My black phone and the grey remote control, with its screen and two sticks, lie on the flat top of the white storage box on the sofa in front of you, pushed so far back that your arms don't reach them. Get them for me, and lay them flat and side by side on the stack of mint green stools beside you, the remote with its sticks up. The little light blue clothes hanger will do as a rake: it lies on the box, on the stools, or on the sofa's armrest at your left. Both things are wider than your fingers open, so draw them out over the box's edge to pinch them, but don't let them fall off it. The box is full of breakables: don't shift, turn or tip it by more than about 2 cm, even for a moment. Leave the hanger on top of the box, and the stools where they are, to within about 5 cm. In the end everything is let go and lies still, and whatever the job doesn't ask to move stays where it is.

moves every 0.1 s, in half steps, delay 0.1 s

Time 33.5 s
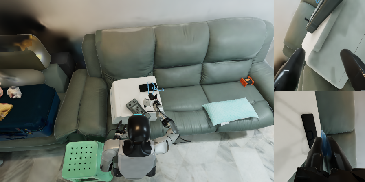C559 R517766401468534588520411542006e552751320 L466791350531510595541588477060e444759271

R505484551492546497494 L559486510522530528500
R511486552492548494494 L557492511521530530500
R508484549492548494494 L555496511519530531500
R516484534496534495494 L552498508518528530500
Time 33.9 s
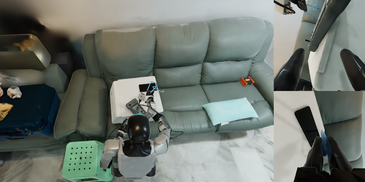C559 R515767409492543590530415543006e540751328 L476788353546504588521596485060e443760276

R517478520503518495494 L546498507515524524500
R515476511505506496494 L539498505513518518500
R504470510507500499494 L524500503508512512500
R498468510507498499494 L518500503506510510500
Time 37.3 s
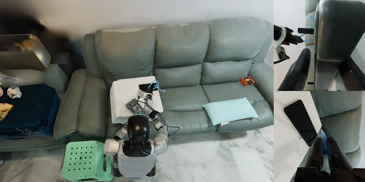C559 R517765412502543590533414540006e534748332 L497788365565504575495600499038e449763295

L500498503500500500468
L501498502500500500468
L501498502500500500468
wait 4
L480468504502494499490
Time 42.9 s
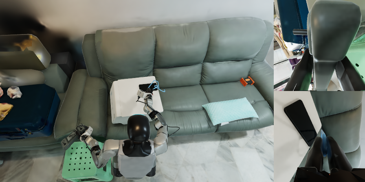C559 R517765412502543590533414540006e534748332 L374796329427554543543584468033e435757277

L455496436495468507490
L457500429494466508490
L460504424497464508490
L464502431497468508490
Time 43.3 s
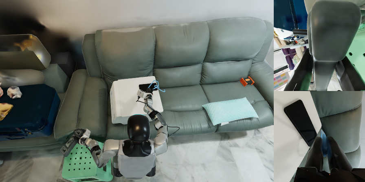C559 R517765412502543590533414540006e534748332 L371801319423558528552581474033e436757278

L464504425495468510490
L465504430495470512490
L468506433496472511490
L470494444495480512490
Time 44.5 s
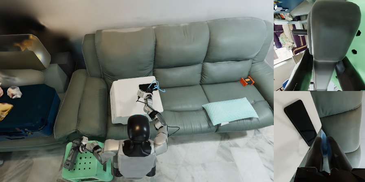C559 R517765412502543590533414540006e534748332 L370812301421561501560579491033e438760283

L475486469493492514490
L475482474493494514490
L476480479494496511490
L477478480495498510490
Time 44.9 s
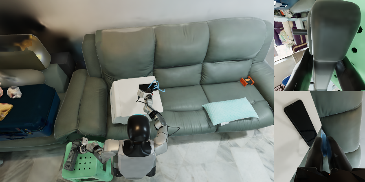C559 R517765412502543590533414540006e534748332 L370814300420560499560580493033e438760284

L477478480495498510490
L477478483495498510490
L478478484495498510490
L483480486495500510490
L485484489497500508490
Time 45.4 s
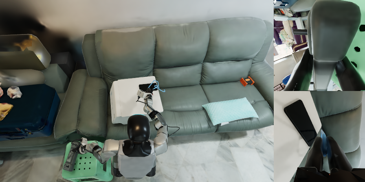C559 R517765412502543590533414540006e534748332 L369813299419559498559580493033e438759283

L489486496498502507490
L493490504
L495494504
hold
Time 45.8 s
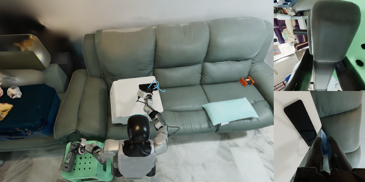C559 R517765412502543590533414540006e534748332 L367811297418557497557582492033e437759283

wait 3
L500504500
L500506500
L502512499
L503518497
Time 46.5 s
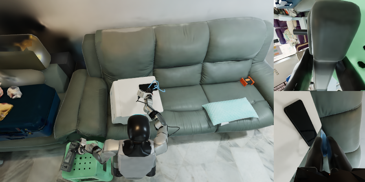C559 R517765412502543590533414540006e534748332 L367811298417556498556583491033e437759283

L502520496
L503522495
L505524496
L505524496
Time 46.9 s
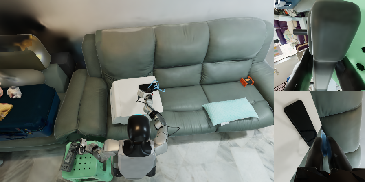C559 R517765412502543590533414540006e534748332 L366813298417555498555583491033e436759286

L503524495
L505524493
L505524493
L510524494500496494540
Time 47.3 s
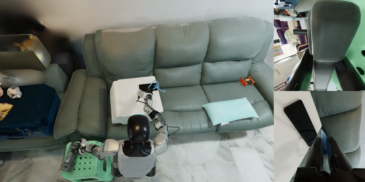C559 R517765412502543590533414540006e534748332 L365815298416554498554584490033e434758290

L515526490501496492540
L516526494501496492539
L517524495501496492519
L518524493501496489505
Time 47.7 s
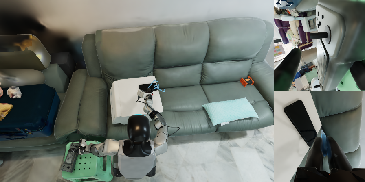C559 R517765412502543590533414540006e534748332 L364816298415552497552585490075e432756294

L520524493501498489500
L517518495501498492500
L500500500500500500500
L500500500
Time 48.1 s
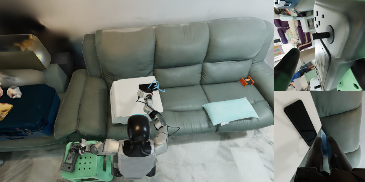C559 R517765412502543590533414540006e534748332 L365817298415553497553584491078e431756295

hold
hold
L503504500
L503504500
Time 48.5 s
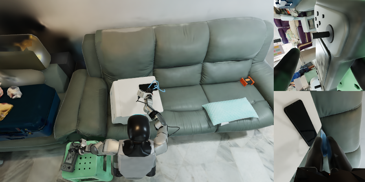C559 R517765412502543590533414540006e534748332 L365816298415552498552585491078e431756294

L517504498
L533502501
L538494510
L533484519
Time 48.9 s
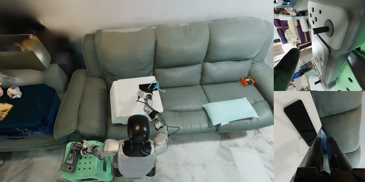C559 R517765412502543590533414540006e534748332 L369818296415553497553584490078e436759289

L537488518
L542494514
L528496510
L524474503
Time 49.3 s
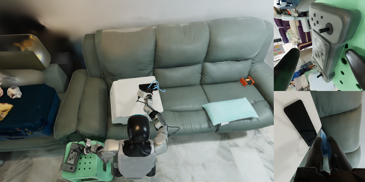C559 R517765412502543590533414540006e534748332 L375816298414552498552585491078e442761283

L520446501
L517456504
L509476513
L508500503
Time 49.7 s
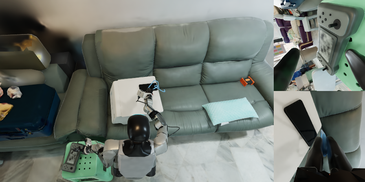C559 R517765412502543590533414540006e534748332 L377809298414551498551585490078e445761278

L507504499
L509506498
L507506496
L503502497
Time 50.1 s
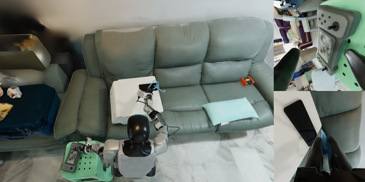C559 R517765412502543590533414540006e534748332 L378809299415552498552585491078e446761278

hold
hold
hold
hold
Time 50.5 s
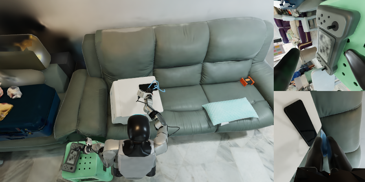C559 R517765412502543590533414540006e534748332 L378809299415553498552585491078e446761278

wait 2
R498512501499498498494
R498524501
R497528503
R496520501
R496516501499498498494
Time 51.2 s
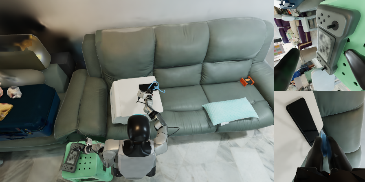C559 R517768412503543590531414540006e533749332 L378809298415553498553585491078e446761278

R496516501
R494520500
R494520500497498500494
R494520500
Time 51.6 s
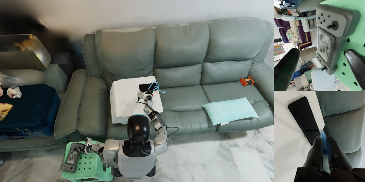C559 R517771412503544590530414541006e533749331 L378809298415553498553585491078e446761278

R496516501499498498494
R494512500
R495512497
R495510497
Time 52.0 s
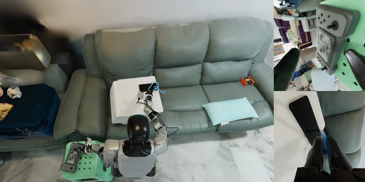C559 R517772413503543590530413540006e532750331 L378809298415553498553585491078e446761278

R495510497
R495510497
R495510497
R495508497
R495508497
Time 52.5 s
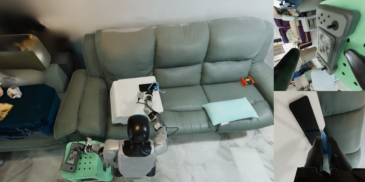C559 R517772413503543590529413540006e532750331 L378809298415553498553585491078e446761278

R497506497
R499504498
R497504497
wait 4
R488500484498500504494
R477496467501502507494
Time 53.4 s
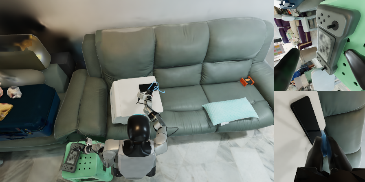C559 R516772412503543590529414541006e532750331 L378809298415553498553585491078e446761278

R470492457502504509494
R473488454504506507494
R470486454507506508494
R468484454507504508493
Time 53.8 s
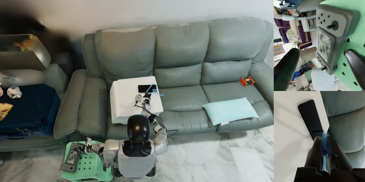C559 R512773405502544590535416541007e532754328 L378809298415553498553585491078e446761278

R469484458507504508493
R474484464505504506493
R481484472507504505493
R488486484507502502493
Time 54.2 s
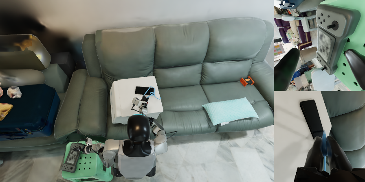C559 R506772397502543590540417539007e530757325 L378809298415553498553585491078e446761278

R492488488506502500493
R491488489
R489488488506502500493
R489488488507502502493
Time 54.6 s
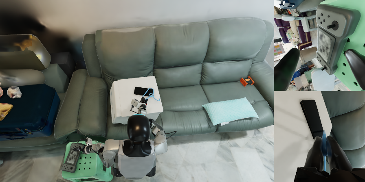C559 R504772394502543590541417539007e529758324 L378809298415553498553585491078e446761278

R492488488505502503493
R489488488505502503493
R492490491
R496490495
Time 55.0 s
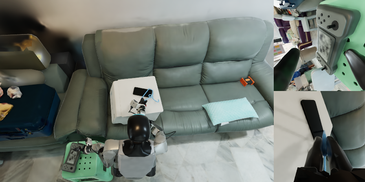C559 R503771392502543590543418538007e528759324 L378809298415553498553585491078e446761278

R500490500
R498492501e493506492
R500492503e493506492
R503492503
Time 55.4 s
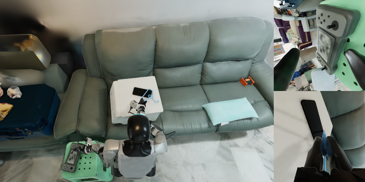C559 R502771391502542591543418537007e528759323 L378809298415553498553585491078e446761278

R503492503
R501494502
R501494502
R501494502
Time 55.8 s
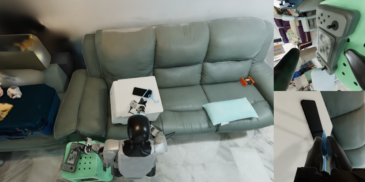C559 R502771391502542591543418537007e527760322 L378809298415553498553585491078e446761278

R501496502
hold
hold
hold
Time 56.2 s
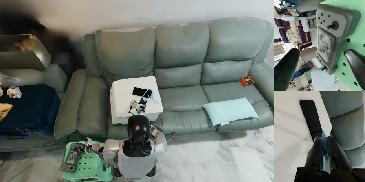C559 R502771391502541591543417537007e527760322 L378809298415553498553585491078e446761278

R487502482501502504494
R476504463501504507494
R469502450501504510494
R470500444499502508494
R480502462
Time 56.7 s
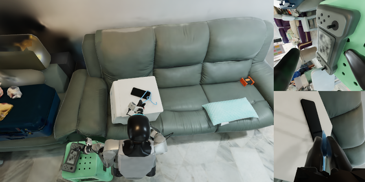C559 R499770386503539592547418534007e524762320 L378809298415553498553585491078e446761278

R481502463498500504494e482512479
R483502465e482514476
R483500462498500504494
R487502476
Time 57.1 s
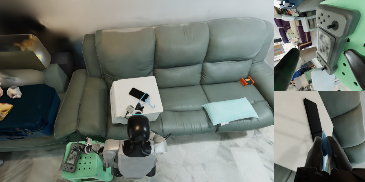C559 R495769380502539592550420533006e521763317 L378809298415553498553585491078e446761278

R489504478
R487506479497498503494
R487504476
R487506479e485510476
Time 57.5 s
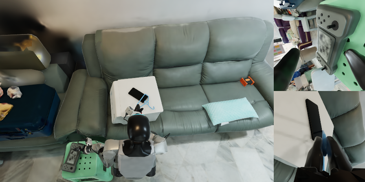C559 R494768376502538592551420532006e520764315 L378809298415553498553585491078e446761278

R487504479497500503494e483510475
R489506481
R491506484
R492508488
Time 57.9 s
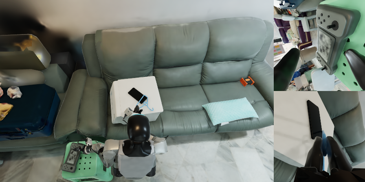C559 R493767374501538592553421532006e517765312 L378809298415553498553585491078e446761278

R494510490e494506484
R493510492e494506484
R496508495
R496510495
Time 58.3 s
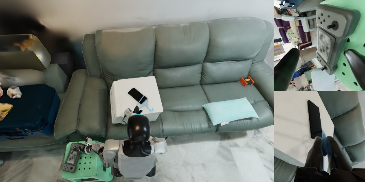C559 R492767373502538593553421531006e516766310 L378809298415553498553585491078e446761278

R495510494
R496510495
R497508497
R497508497
R497508497
R499506498
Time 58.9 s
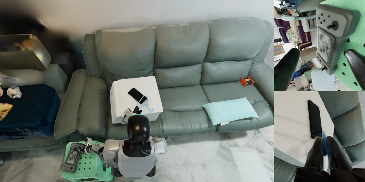C559 R492768373502538592552421532006e516766310 L378809298415553498553585491078e446761278

R499504498
R499504498
R499504498
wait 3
R505486506
R510468515
R511430525503490497493
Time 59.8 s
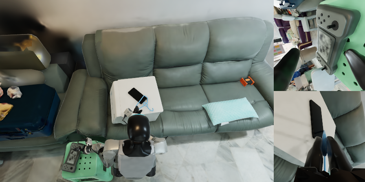C559 R492768373500541591553422535007e517765312 L378809298415553498553585491078e446761278

R511400530509480492493e508480536
R506416537514470488493e525488526
R507446542517466486494
R500474545515460484494
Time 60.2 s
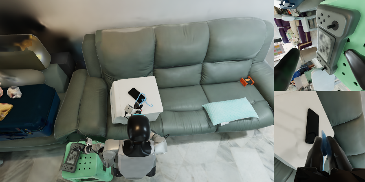C559 R492759377487544589544422545006e520762318 L378809298415553498553585491078e446761278

R488478545515456487494
R484476546516456488494
R485474547518456490494
R488472547518456490494
